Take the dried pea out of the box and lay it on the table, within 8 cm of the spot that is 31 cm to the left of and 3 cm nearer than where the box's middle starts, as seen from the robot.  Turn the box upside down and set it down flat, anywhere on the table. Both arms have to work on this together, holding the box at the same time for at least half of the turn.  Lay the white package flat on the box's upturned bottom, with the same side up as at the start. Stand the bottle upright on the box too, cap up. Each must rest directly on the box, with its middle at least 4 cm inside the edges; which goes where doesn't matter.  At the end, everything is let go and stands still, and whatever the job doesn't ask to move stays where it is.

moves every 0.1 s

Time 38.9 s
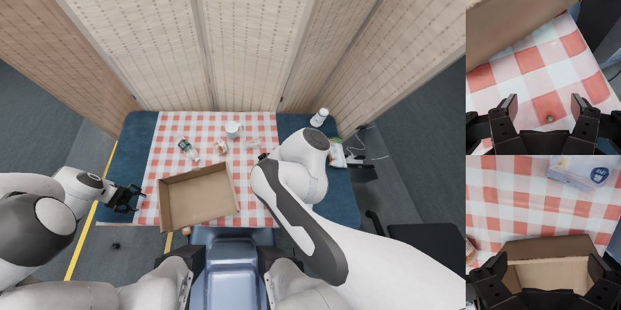C566 R526664295474597500510503401085e556552189 L384708277548586482464501407065e413563238

R463526524500494511500 L524489488500478497527
R467523522500495510500 L521490489500480498514
R467527522500495510500 L521491488500479499500
R466531522500495510500 L522492488500478499500
R471529520500495509500 L520492489500480499500
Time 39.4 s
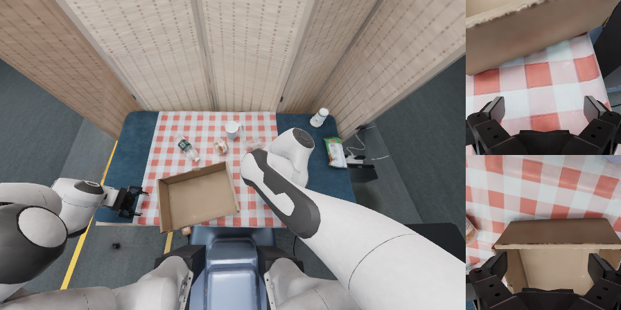C566 R514672301462593498516505401085e554552202 L390708275554584493487501401085e413561234

R474535516500495509500 L521491489500480499500
R477537514500495509500 L520491490500480499500
R480537512501495509500 L519491490500480499500
R487529510501497506500 L515491491500485499500
R491526508501498505500 L513491491500487500500
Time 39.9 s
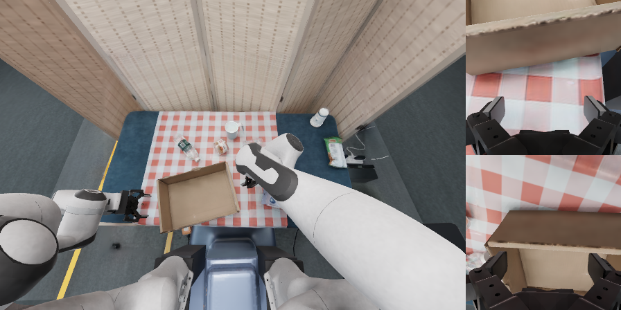C566 R507683303453588496522507403085e550554215 L395708273556583504507500400085e414559230

R493522506501498504500 L512491493500488500500
R494520505501498504500 L511492494500488500500
R495519504501498504500 L511492494500490500500
R496518504501499503500 L511492493501491500500
R496517505501499503500 L510492494501492500500
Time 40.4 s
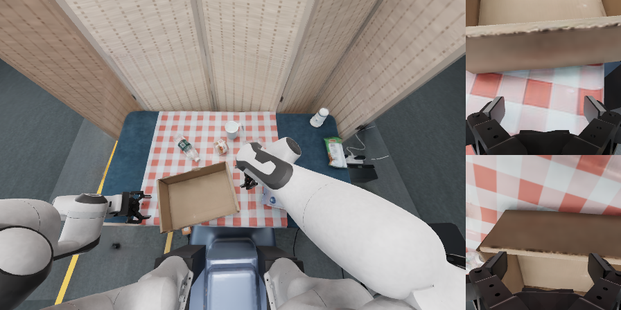C566 R506688302449586495524508403085e549555220 L397708272556582509517499401085e414558228

R497516505501499503500 L510492494501492500500
R497516505501499503500 L510492494500492500500
R497515505 L509492494500492500500
R498512505 L508492495500494500500
R498510506 L507492495501495500500
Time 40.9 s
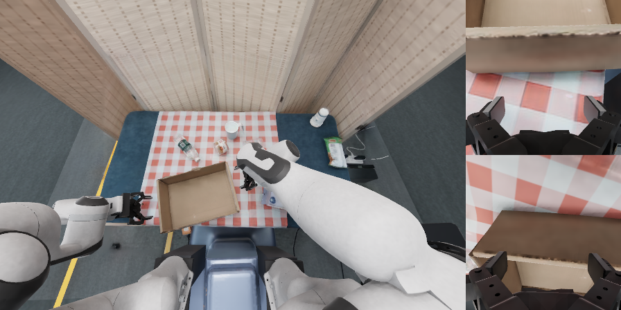C566 R505692302448585494525509404085e548556223 L399708272556582512522499402085e415557226

R499507506 L506492496501496500500
R499506507 L505492496501497501500
R499506506 L505492496
R499506506 L505492496
R499506505 L504493498
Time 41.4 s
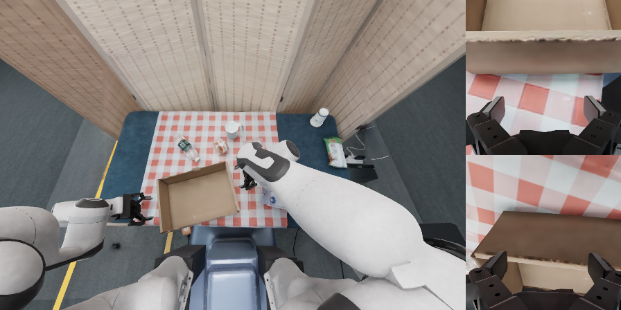C566 R505692303447585495525509404085e548556224 L400707271556582514525500403085e415556223

R499505504 L503495499
R499503502 L501498500
hold
L499503500
R499498499 L499504499
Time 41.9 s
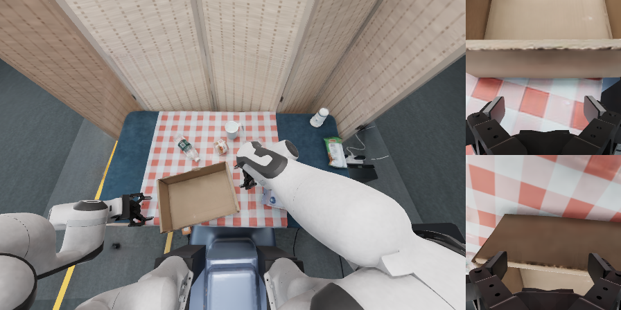C566 R505694304447585495525509404085e547557226 L400705271555582516526501403085e416555220

R500498499 L499504499
R500498499 L499503499
R501498499 L498503499
R500498499 L498503499
R500498499 L498503500
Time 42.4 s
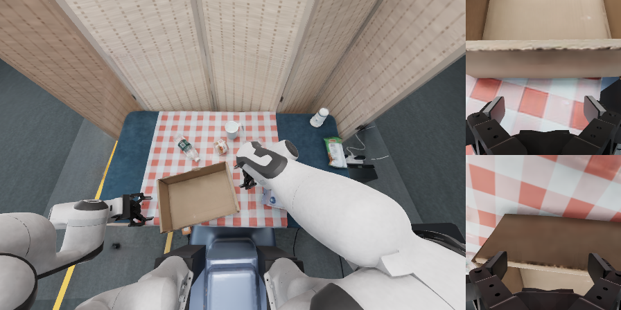C566 R505694304447585495525510404085e547557226 L401706271555582515525501403085e416555220

R500498499 L498503500
R500498499 L498503500
R500498499 L498502501
R500498499 L498501501
R500498499 L499501502
R500498499
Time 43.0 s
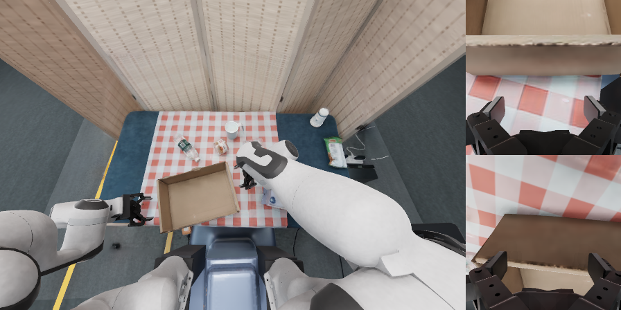C566 R505694304447585495525510404085e547557226 L400706271555582514525500403085e416555222

R500498499
R500498499
R500498499
R500498498
R500499498
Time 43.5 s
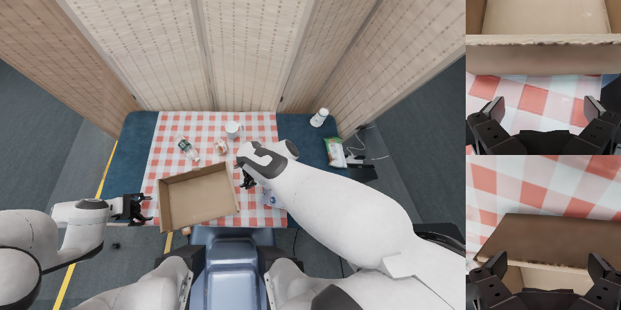C566 R505693304447585495525510404085e547557225 L400707271555582514525500403085e416556222

R500500498
R500500497
R501501497
R502511493 L506500503
R502521490500501500500 L512501507
R503531487 L517502509500501499500
R504539486501501500500 L521502511
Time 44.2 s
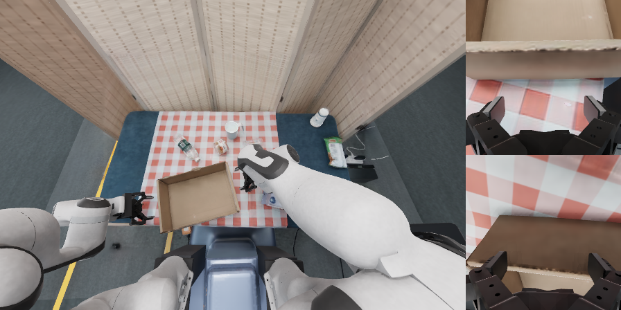C566 R505696300446584496522510403085e547557226 L402706272555582513523500403085e416556222

R496541487 L523503510
R489540489 L523504508
R488532494 L517504505
R484523497499497499500 L517504502499499500500
R482515500 L517504502
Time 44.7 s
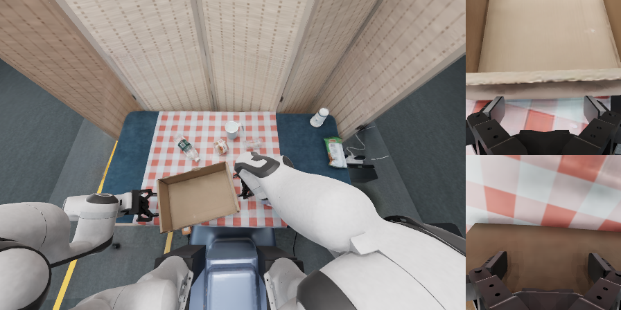C566 R503705294446584496522509403085e544559230 L409707275557581512522499402085e418556224

R485510504 L514504501
R484511505500499501500 L515505501500499500500
R481512504 L518506500
R479513503499498502500 L520507499499500498500
R477515502498497502500 L523508498
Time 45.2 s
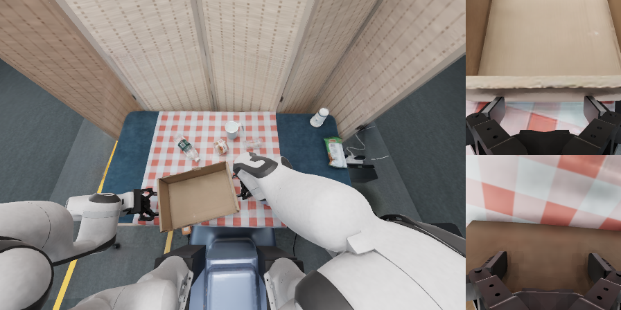C566 R502705294446584496522510403085e544559230 L410707276557581514524500403085e418556224

R475516501498497502500 L525509498499502497500
R473517501498497502500 L527510499499503497500
R471518500498497502500 L528510499500503497500
R470518500498497503500 L529509499500503497500
R470517500497496503500 L528507499500503497500
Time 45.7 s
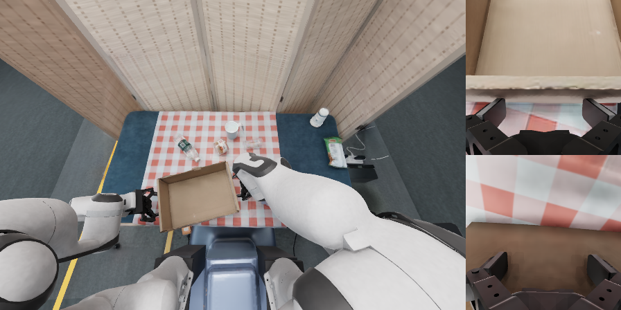C566 R502707294446584497521510403085e543560231 L411709276557581514525499403085e418556226

R470515499497496503500 L527505499499504497500
R471514499497496503500 L526503499500504497500
R471513499498496503500 L526503499500504497500
R471512499498496503500 L525502499500504496500
R472511499498496503500 L525502499500504496500
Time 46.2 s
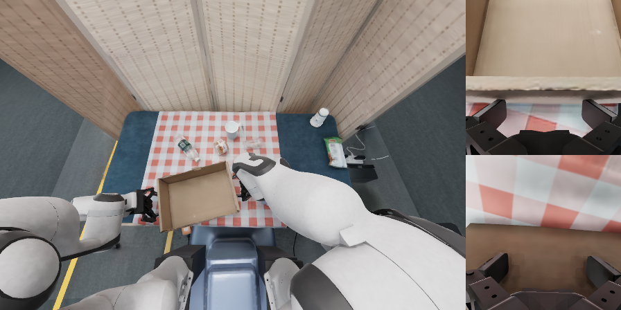C566 R501707295446584497521510403085e543560232 L411710276557581514525499403085e418557227

R472511499498496503500 L525502499500504496500
R472511499498496503500 L525502499500504496500
R470489497491496506500 L528480498496503490500
R468467496485495510500 L530457498492503483500
R467452495477496512500 L531443498487503478500
R467440494472497513500 L533432501484501475500
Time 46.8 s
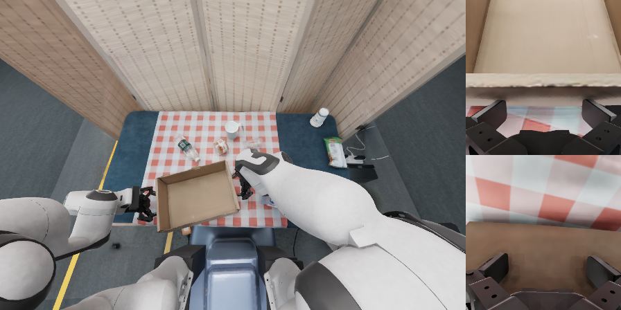C566 R500702295441580487521500402085e545560231 L411703276564577506524488404085e417556225

R467438493471498513500 L534432501483500475500
R467442490470499511500 L536436500481500475500
R468450488469499510500 L536443499480500476500
R471458487468499509500 L534450499479500476500
R474467487469499508500 L529459499478499477500
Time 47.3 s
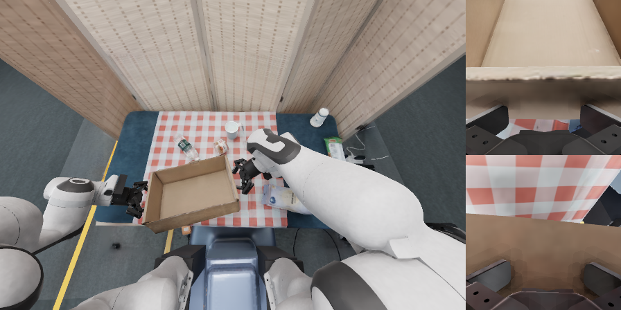C566 R497684294431565469518474405085e549558229 L414685277580560495522464410085e416556222

R477475490469500507500 L525468500477499478500
R477485493468501506500 L524477500475498478500
R478493495468501506500 L524484501475498479500
R478500496468502506500 L523489504475497479500
R478503498469504506500 L522491507475495480500
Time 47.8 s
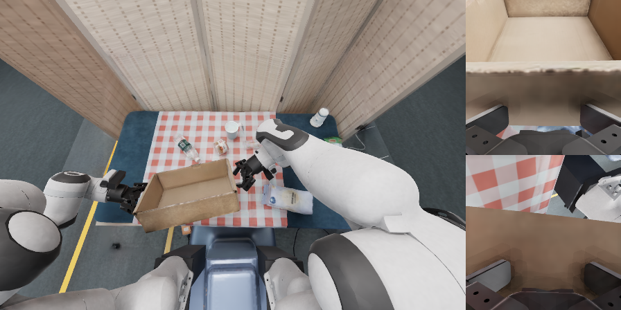C566 R497675292423545454515443419085e551562236 L415677276591539485516434426085e412561234

R478504500469506507500 L521492510475493480500
R478503501469507507500 L520491511476492481500
R478501501470508507500 L520491512476492481500
R479501501470508506500 L520490512476492482500
R479500501471509506500 L519490513476491483500
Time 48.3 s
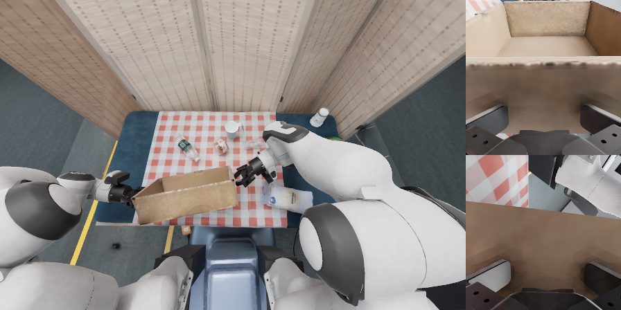C566 R496675291415524454509420441085e552567245 L416677278597519486510413451085e407569245

R480500501471509505500 L519490513476491484500
R480500500471510505500 L519490513476491485500
R481501499472510504500 L519490513476491486500
R481501496472511503500 L519490513476491487500
R482501494472511503500 L519490512476491488500
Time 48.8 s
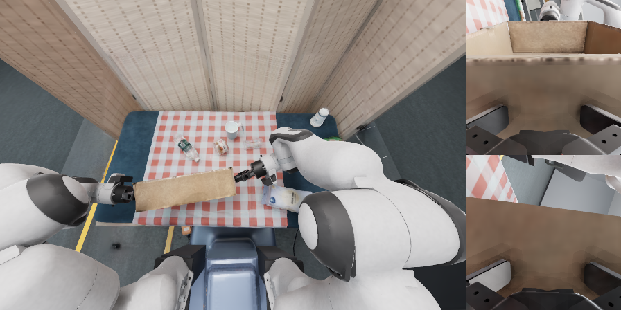C566 R495675293408510462504406466085e554570249 L416677280600507493505403477085e404574251

R481501493472511502500 L518490512475490489500
R481500493472511502500 L518490511475490490500
R481500492473511501500 L519490510475490491500
R482500492473510500500 L520490508476490492500
R483499492474510499500 L521491507476489493500
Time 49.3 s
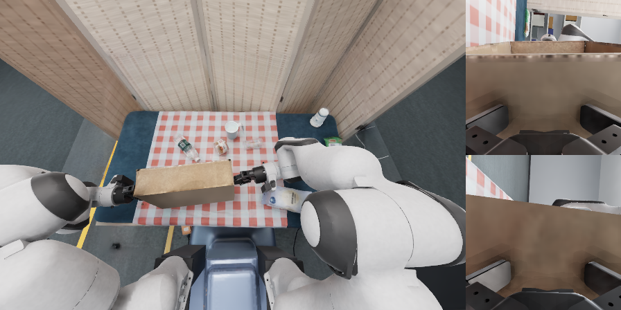C566 R494675293402500480500400500085e555570249 L416677284600501506500401511085e403576252

R483498492474511498500 L521491506476489494500
R484497492474511496500 L521491505476490496500
R486496491474511495500 L522491505476490498500
R486495491475510494500 L522490506476491500500
R486494491475510493500 L521488506476490501500
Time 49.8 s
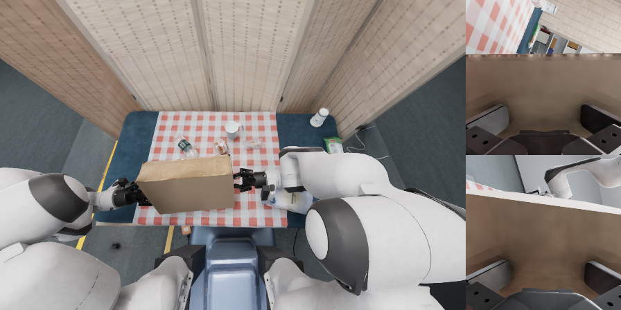C566 R494676294400502497498405531085e555567245 L416679286598504518496409542085e404574250

R485494492475509493500 L520487505476490502500
R485494491475509492500 L520487505476490503500
R484495491475509492500 L520488504476490504500
R484495491475508491500 L521488503476491504500
R484497491475508491500 L522491502476491504500
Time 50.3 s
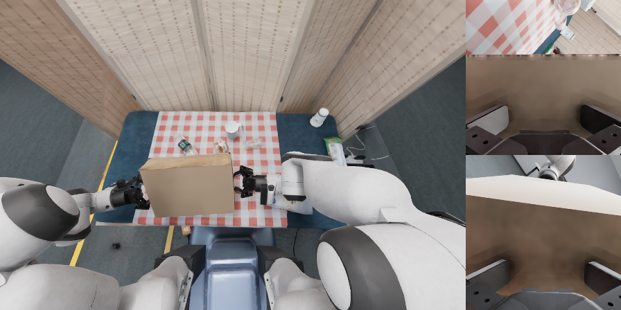C566 R494677294401513511496420560085e554561235 L415679288595519525496427569085e409566242

R484500491476507490500 L523494502476492505500
R484505491476506490500 L523499501476492505500
R483510491476505489500 L523503499476493505500
R482517491476504489500 L524508497476494505500
R481523490475504489500 L523512496476495505500
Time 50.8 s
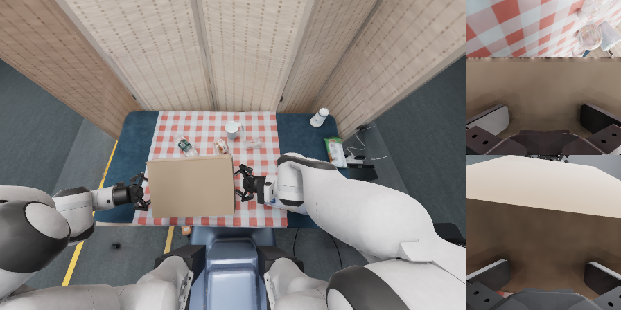C566 R495680295406530517495440580085e553557226 L415683289590536526495449586085e413561235

R480528490475503489500 L523516495475496506500
R479533490475502489500 L523518495475497506500
R479537491475500488500 L524522495475498506500
R478541493475499488500 L524525495475498506500
R477546494476497488500 L524529494476499507500
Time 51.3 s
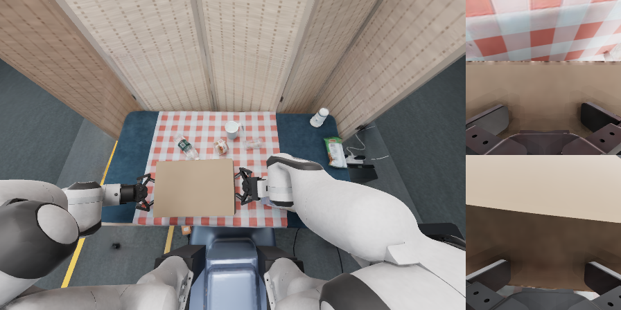C566 R497692293415551514498470595085e550557227 L414694289581556517493480598085e417561237

R475548495478495490500 L524532494478500506500
R474544496482494492500 L524529494481501504500
R473539497486494493500 L524525495486501503500
R472534497489494494500 L523521497489502503500
R471524497492494497500 L523513499492502502500
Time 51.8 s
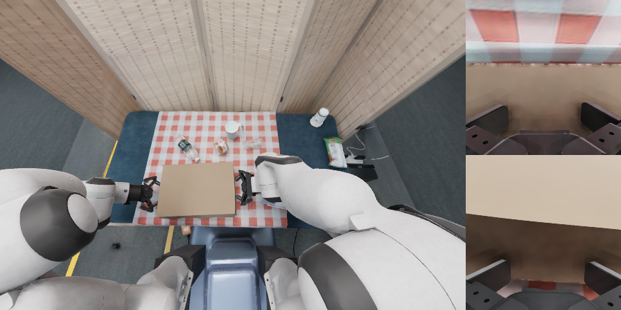C566 R498705293423563506497486599085e547561235 L414705287575566507493497600085e420563242

R471517497494494497500 L524508500495502502500
R471513497496494497500 L524505500496501502500
R471512497497494496500 L525504500497501502500
R471513497497494496500 L525505499497501503500
R471514497497495497500 L526505498497500502500
